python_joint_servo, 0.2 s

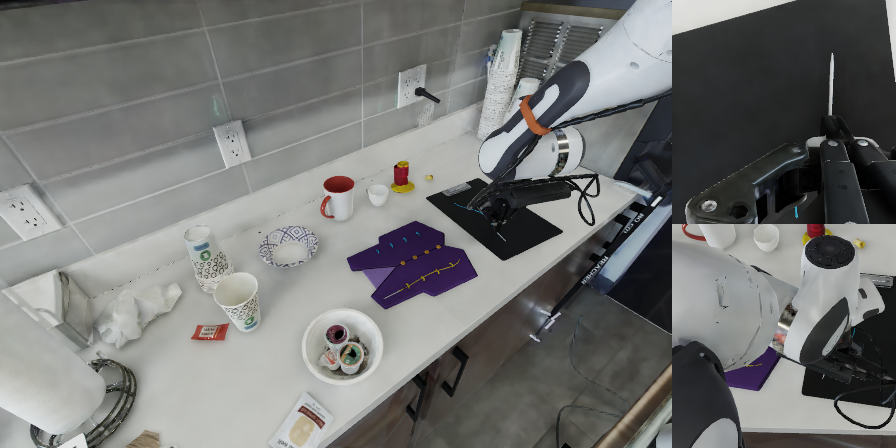R joints -1 26 -17 -126 13 151 -7, 517 -172 30, -3 -1 -100, 35 94 -2, 1. Camera 159 500 631, 67 -35 -65, -51 -86 -6
arm.servo_j([-0.010, 0.458, -0.291, -2.205, 0.230, 2.632, -0.128])
arm.gripper.move(0.001)

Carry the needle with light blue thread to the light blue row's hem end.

arm.servo_j([0.065, 0.386, -0.351, -2.186, 0.229, 2.559, 0.122])
arm.gripper.move(0.000)
